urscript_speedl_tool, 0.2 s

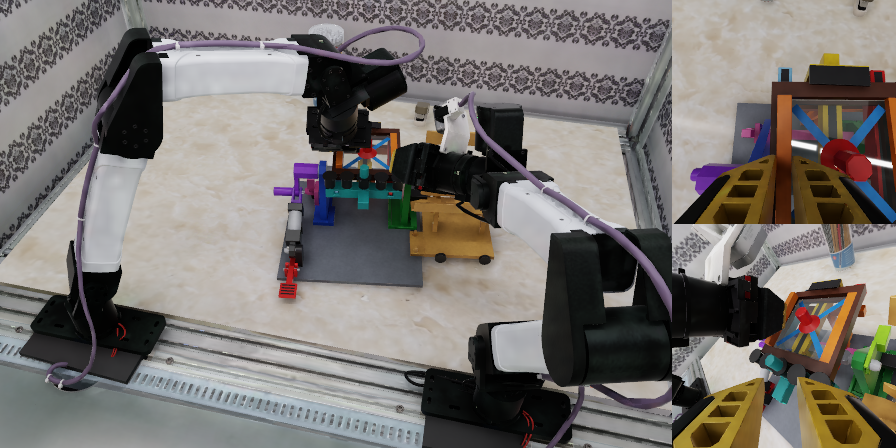R 98 554 696, -65 35 68, 74 52 43, 22. L 4 588 792, 2 81 59, 100 0 -5, 10. Camera 755, 0 70 71, 100 1 0

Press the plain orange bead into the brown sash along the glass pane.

speedl(in_tool([0.000, 0.000, 0.000, 0.00, 0.00, 0.00]), a=5) # right
rq_move(195) # right
speedl(in_tool([0.002, 0.002, 0.001, 0.00, 0.00, 0.00]), a=5) # left
rq_move(255) # left
